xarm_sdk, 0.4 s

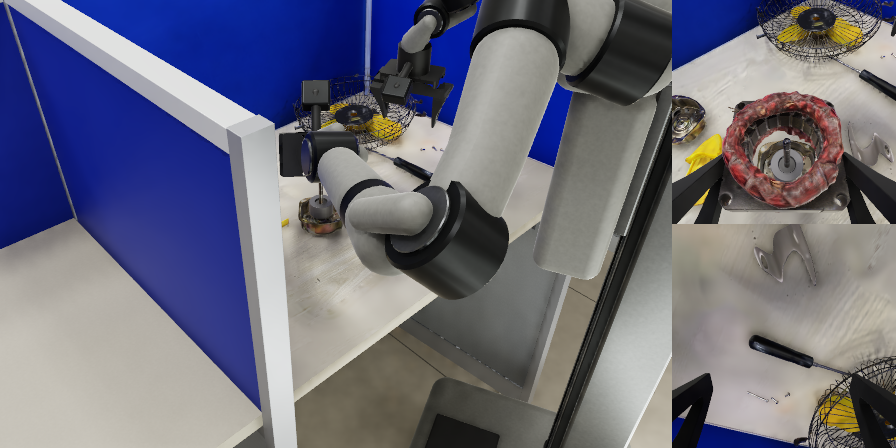R 307 -170 172, 0 0 -100, 100 4 0, 89. L 395 27 178, 37 -78 -51, -90 -43 0, 70. Camera 0 807 715, 33 -71 -62, -91 -42 0
right.set_servo_cartesian([306.7, -170.3, 171.6, -180.0, -0.1, 92.1])
right.set_gripper_position(839)
left.set_servo_cartesian([395.1, 26.8, 178.4, 179.4, -59.4, -64.0])
left.set_gripper_position(662)

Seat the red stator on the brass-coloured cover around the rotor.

right.set_servo_cartesian([304.9, -169.2, 170.6, -180.0, -0.1, 92.0])
left.set_servo_cartesian([399.2, 15.9, 175.3, 179.6, -59.7, -64.1])
left.set_gripper_position(273)
